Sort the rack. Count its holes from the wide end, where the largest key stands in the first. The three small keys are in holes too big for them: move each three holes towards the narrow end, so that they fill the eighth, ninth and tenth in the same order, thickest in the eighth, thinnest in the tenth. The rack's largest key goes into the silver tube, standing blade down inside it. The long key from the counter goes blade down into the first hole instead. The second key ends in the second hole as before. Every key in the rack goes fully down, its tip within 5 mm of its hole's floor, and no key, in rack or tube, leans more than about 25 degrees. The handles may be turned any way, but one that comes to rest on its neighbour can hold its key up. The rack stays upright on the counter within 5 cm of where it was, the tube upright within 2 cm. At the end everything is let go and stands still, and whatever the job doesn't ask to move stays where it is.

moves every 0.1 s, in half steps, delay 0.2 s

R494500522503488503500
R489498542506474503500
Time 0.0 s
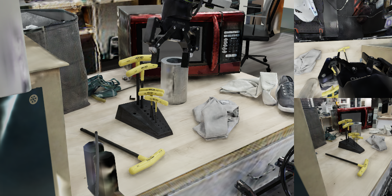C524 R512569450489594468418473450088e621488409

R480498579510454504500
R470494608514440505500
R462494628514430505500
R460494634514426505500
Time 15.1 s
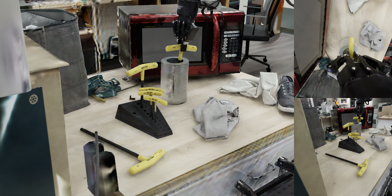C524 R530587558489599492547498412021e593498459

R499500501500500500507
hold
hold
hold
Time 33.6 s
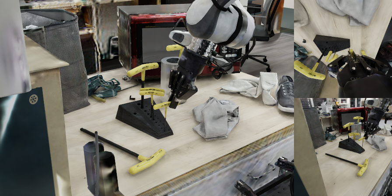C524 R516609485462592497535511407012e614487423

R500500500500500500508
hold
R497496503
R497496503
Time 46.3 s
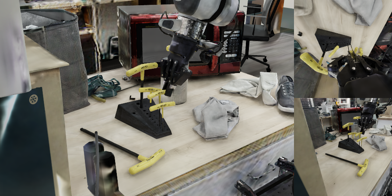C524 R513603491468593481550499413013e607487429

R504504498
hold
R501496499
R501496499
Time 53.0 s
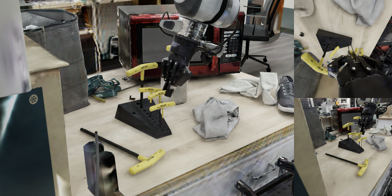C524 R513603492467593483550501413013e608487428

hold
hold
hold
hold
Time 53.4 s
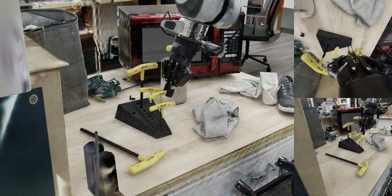C524 R514603492467593484549502413013e608487428

R496498499
R496498499
R496498499
R494498497
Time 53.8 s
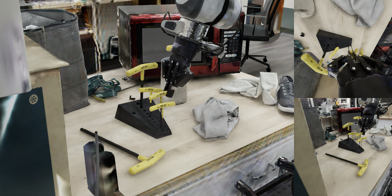C524 R514604492467593484550503413013e608487428

R494498497
R494498497
R496498499
hold
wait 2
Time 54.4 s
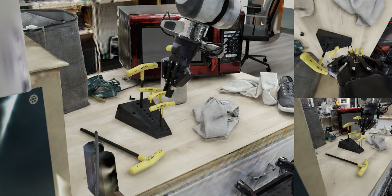C524 R513603491466593484549503413013e608487427

R499504501
R499508501
R500512503
R500516503
R500516503
R501516501
R501516501
R501516501
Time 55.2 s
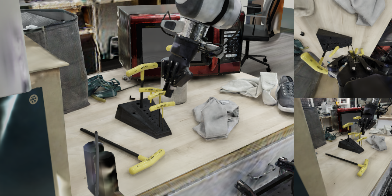C524 R513604491466592484549503413013e608487428

R501516501
R501514501
R500514503
R499510501
R499504501
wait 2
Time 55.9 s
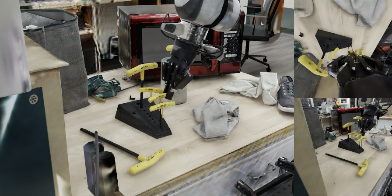C524 R513606491466593484550503413013e607487428

R497496500
R497496500
R497496500
R497496500
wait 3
R501504499503500500490
R501510496504500501490
R501510496
R504516496506500503490
R507520493506500503490
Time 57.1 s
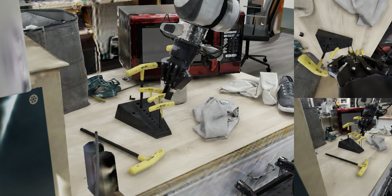C524 R513606491466593484550504413013e607487428

R507518493
R507514495
R508514494
R508514494
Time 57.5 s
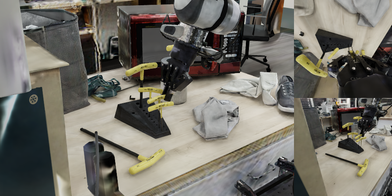C524 R512607491465593486550505414013e607487428

R508512494
R508512494
R508512494
R507508495
R507506495
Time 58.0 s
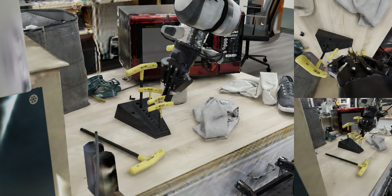C524 R512607491465593487550507413013e607487428

R507504495
R507502495
R506500497
R506500497
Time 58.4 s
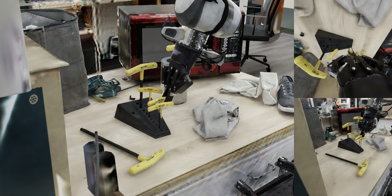C524 R513608491465593487550507413013e607487428

R503498497
R503498497
R503498497
R503498497
R503498497
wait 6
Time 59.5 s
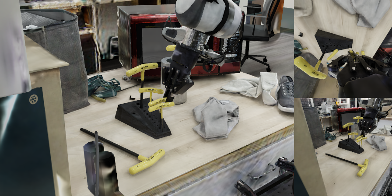C524 R513608490465593487550506413013e607487428

hold
R499498504
R499498504501500501514
R499498504501500501508
R499498504501500501507
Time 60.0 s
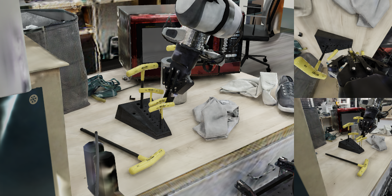C524 R513608490465593486550506413013e607487428

R499498504
R497496506
R497496506
R497496506
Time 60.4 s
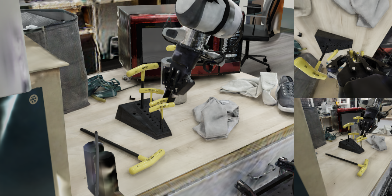C524 R514609490465593486550506414020e607487428

R497496506
R497498503
R497498503
hold
R497480500
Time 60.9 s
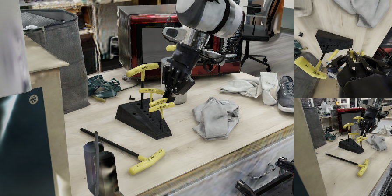C524 R514608490465593486550506414020e608487427

R499458499
R497440503499506499500
R499430504494510497500
R493446520488528495500
R486468533481544494500
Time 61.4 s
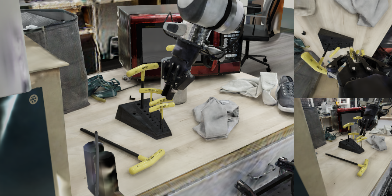C524 R513602491463592488549508413020e610487426

R481492548477558493500
R476506554474566490500
R468514560471570490500
R461516561471570493500
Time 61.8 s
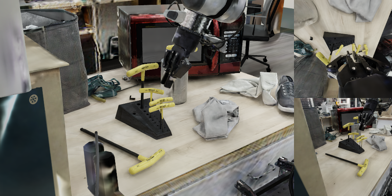C524 R512596497461591490527501404020e611487426

R459518557474562493500
R460518550478552494500
R466516534484536497500
R471514520491522498500
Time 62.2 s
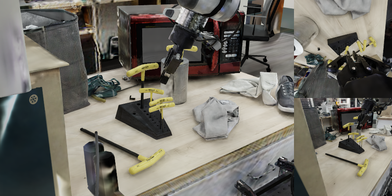C524 R510597504461592491497489401020e607487429

R476512511493512499500
R479510505496508499500
R480508504496508499500
R482508505496506499500
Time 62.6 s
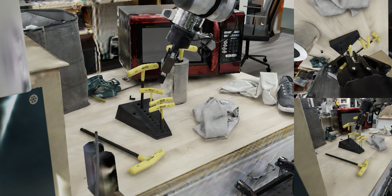C524 R509598506461592491490487401020e604488431

R483510504
R487508505
R494506503
hold
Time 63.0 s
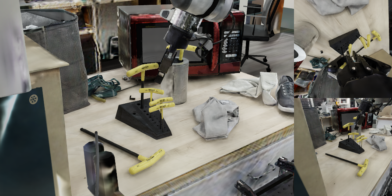C524 R506599506461592491488485402020e603488432

hold
R501496499
R503496497
R503496497
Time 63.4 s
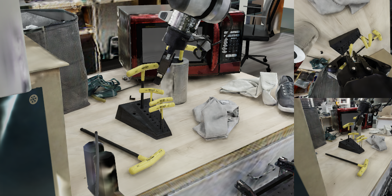C524 R506599507461592491487485402020e602488433

R503498497
R503498497
R503498497
R503498497
R503498497
R502510491500502500500
R504520487
R505528483500504500500
R503528484
R504528487
R502526491
R501526493
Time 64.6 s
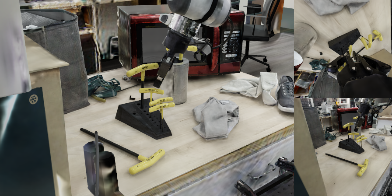C524 R506602505461592491485484402020e602488433

R500528494
R497530494
R496530496
R496526499
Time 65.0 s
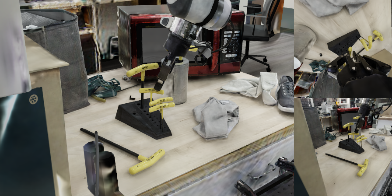C524 R507604505460591491484484403020e601488433

R496520499
R496516499
R496514499
R496512499
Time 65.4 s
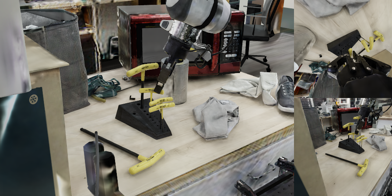C524 R507606504461592491484484403020e601488433

R496514499
R497512500
R500510500
R501506501
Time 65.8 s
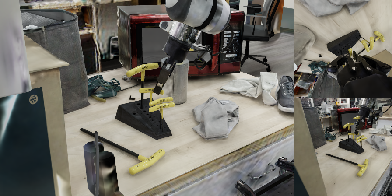C524 R506607504461592491485484402020e600488434

hold
hold
R501496501
hold
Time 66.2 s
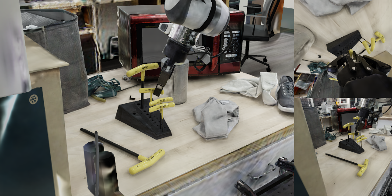C524 R506608504461592491486485402020e600489434

R500496500
R499496499
R499496499
R499496499
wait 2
R500496500500500500480
R500496500500500500480
R500496500500500500484
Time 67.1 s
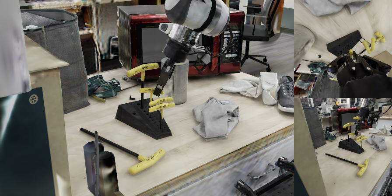C524 R506608504461592491486485402016e600489434

R500496500500500500488
R500496500500500500488
R500496500500500500488
hold
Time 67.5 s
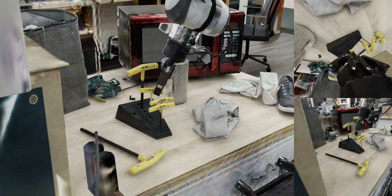C524 R506607504461592492486485402012e600489434

hold
hold
hold
hold
hold
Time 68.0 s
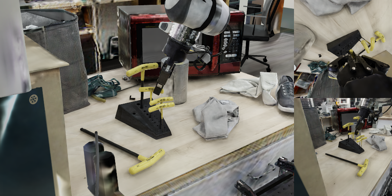C524 R506607504461592492486485402012e600489434

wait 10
R500500494506502497490
R497496489513502495490
R498482490513500495490
R498466493511500497490
R503454497508502500490
R506446500507502501490
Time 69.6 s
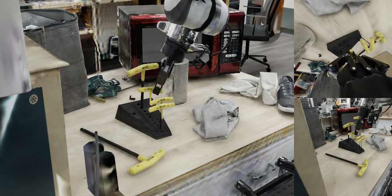C524 R505606504463593494486488402012e601488433

R507432495506492503490
R508422491506484503490
R509428484507460501490
R512438478510440501490
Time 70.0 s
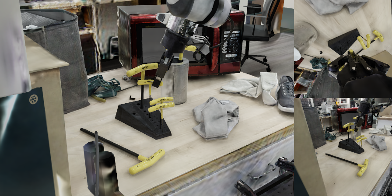C524 R505598503463593495488490401012e604488430

R511456473514424502490
R508468470514416502490
R504476469516414503490
R503476467516414503490
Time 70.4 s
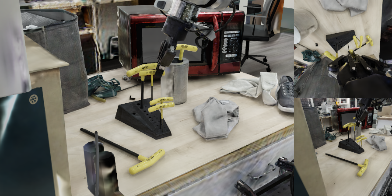C524 R507590498466593488519494402012e608487427

R500480473514424502490
R499480477511436502490
R497486489509456502490
R494492497506474503490
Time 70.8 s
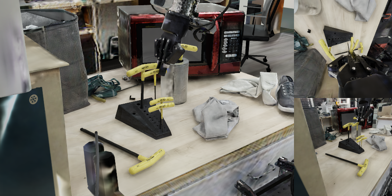C524 R508587493472594481553499415012e609487427

R494496503504484504490
R496498504503490503490
R495500506503492503490
R493498505503494503490
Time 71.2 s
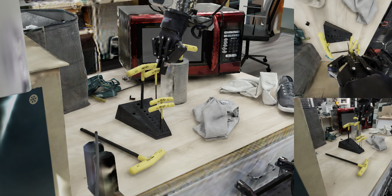C524 R508586492473594479561500421012e609487427

R493500505503494503490
R494500503
R496502504
R496502504
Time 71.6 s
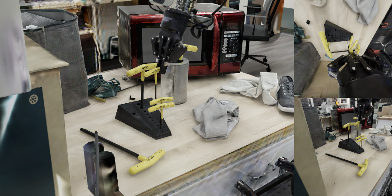C524 R508585492473594479563501422012e609487427

R496502504
R497504503
R497504503
R500524506
R503542506
R504540504
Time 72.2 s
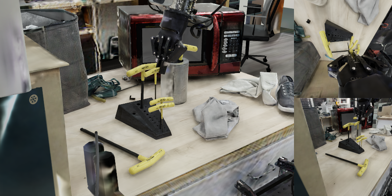C524 R508586492473594480563502423012e608487428

R507546501
R507544498
R507542498
R505534494
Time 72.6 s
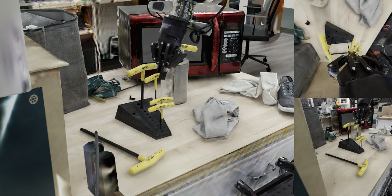C524 R508592494474595480564501423012e606487429

R504528493
R502524491499504504490
R502522491497504506490
R502522491497504506490
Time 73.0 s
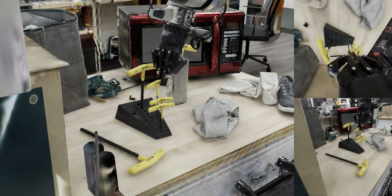C524 R509597495475595481564501423012e604488431

R502522491497504506490
R502522491497504506490
R501516490496504504490
R499510489496502504490
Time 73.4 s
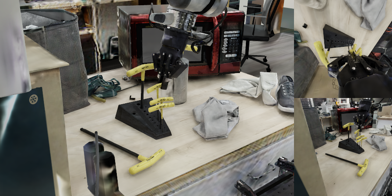C524 R510600495475595481564502423012e604488431

R498504490497502506490
R498500490497502506490
R498500490497504506490
R498500490497504506490
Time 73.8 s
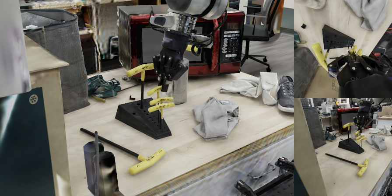C524 R510601495475595481564501423012e603488432

R501500490
R502500491
R504496493
R503494494
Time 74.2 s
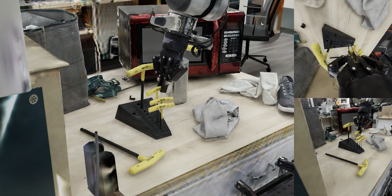C524 R509602494473594480563502422012e603488432

R503492497
R503494497
R501496499
hold
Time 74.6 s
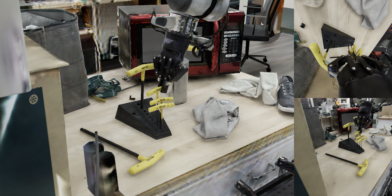C524 R510601494472594480563502422012e604488431

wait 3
R499506501
R499510501
R499514501
R499518501
R496516502
